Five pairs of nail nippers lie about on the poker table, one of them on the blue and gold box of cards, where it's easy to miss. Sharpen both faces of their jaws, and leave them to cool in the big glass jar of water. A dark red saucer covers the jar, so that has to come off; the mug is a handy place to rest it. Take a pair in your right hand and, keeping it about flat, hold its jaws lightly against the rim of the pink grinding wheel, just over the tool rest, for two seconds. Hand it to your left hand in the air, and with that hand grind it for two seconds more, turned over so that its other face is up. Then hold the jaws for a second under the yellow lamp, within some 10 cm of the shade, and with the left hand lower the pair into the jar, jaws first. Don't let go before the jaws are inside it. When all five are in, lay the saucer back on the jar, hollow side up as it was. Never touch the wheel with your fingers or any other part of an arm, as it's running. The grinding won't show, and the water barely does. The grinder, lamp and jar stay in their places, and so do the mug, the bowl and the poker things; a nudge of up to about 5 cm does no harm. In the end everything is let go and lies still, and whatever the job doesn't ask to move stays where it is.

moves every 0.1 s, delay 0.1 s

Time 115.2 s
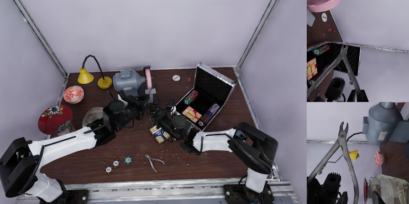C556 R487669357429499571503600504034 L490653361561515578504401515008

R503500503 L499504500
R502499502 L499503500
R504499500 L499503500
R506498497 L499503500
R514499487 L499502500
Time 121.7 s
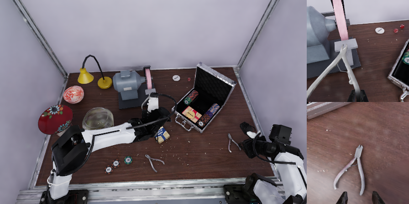C556 R600707327478584549591500541034 L496685368508545589599502490008

R506516511504500498500 L502500523
R506523511504500498500 L500503528
R505526511504500498500 L498511528498499502493
R505523509504500498500 L499522520497500504493
R504519508503500499500 L500528514497501505493
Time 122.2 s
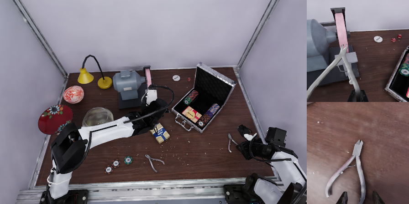C556 R600716327478585547591501541034 L496679375510543590599496491008

R504509507503500499500 L500529511497501506493
R503505505 L500526511498501505493
R501505499 L500525512498500504493
R500505498 L500524513498500504493
R500505496 L501521513499500503493
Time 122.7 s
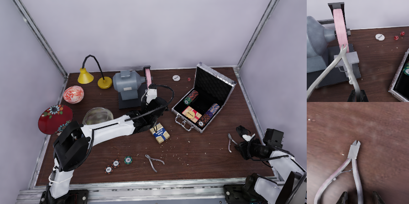C556 R601719329477584550591500541034 L495682377510545589599498490008

R500505496 L501520513
R500505496 L501519511
R500505496 L501518510
R500504496 L501516509
R501503496 L501515509
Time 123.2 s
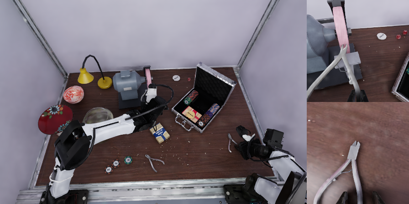C556 R601719330477583550591500541034 L495683379509546588599499490008

R501503496 L500515508
R500503496 L499516508
R500504496 L500516508
R500503496 L500516507
R501504496 L500516507
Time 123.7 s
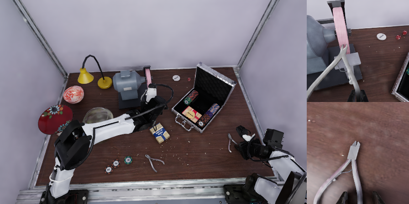C556 R601719330477583550591500541034 L495683379510546588599499490008

R501503496 L500517507
R501503496 L500517507
R500503497 L499516506
R500503497 L500514504
R500503497 L499509502
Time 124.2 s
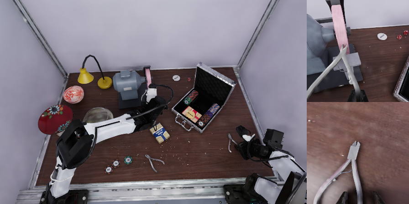C556 R601719330477583551591500541034 L495685380509546589599500490008

R501502497 L498507501
R501502497 L498507501
R500502497 L498506501
R499502497 L498506501
R500502497 L497505500
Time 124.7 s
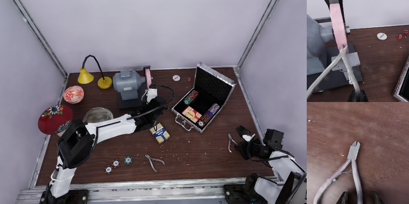C556 R601719330477583551591500541034 L496686381510545589599500489008

R500502497 L497504500
R500502497 L497504500
R500502497 L497504500
R500502497 L497504500
R500502497 L497504500
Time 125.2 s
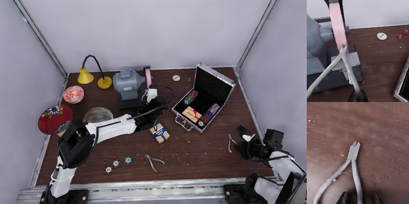C556 R601719330477583551591500541034 L496686381510545589599500489008

R500502497 L497504500
R500502498 L498504500
R500501498 L498504500
L498504500
L498504500
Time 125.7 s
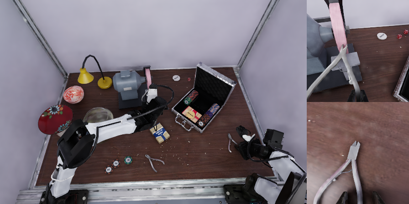C556 R601719330477583551591500541034 L496686381510545589599500489008

L498503500
L498503500
L498502500
L498499501
L498495502
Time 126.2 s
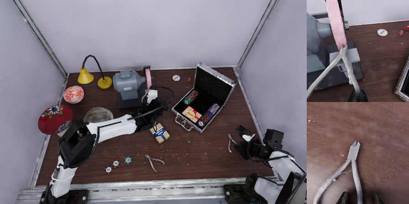C556 R601719330477583551591500541034 L495689380509548587599502488008

L499490502502498498493
L500487502503498497493
L501487502503498497493
L501487502503498497493
L500487502503498497493
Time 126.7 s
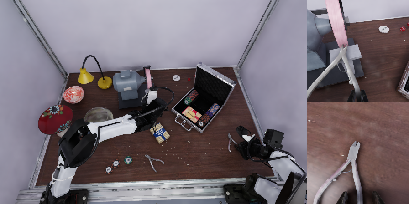C556 R601719330477583551591500541034 L495690380509549587599503488008

L500487502503498497493
L500487502503498497493
L500487502503498498493
L500488502503499498493
L500488502503499498493
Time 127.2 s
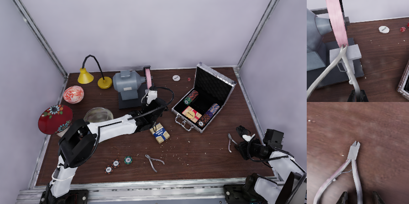C556 R601719330477583551591500541034 L495690380509549587599502489008

L500488502503499498493
L500488502503499498493
L501489502503499498493
L501488502503499498493
L501489502503499498493
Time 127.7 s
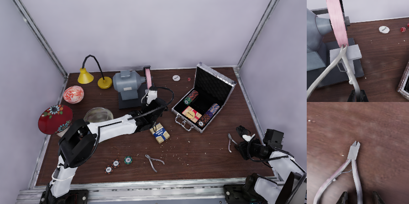C556 R601719330477583551591500541034 L495690380509549587599502489008

L501489502503499498493
L501489502503499498493
L501490501
L502490501
L502491501
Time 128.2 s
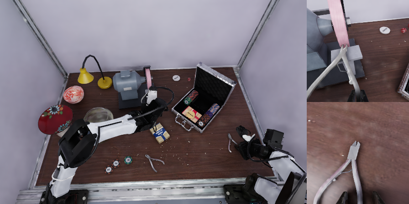C556 R601719330477583551591500541034 L494690380508549587599502490008

L502492501
L502494501
L503497501
L503500501
L503503500
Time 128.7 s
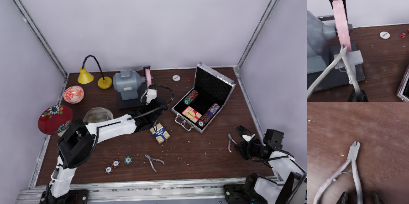C556 R601719330477583551591500541034 L494687381507546589600501491008

L502505500
L503505500
L502505500
L502505500
L502505500
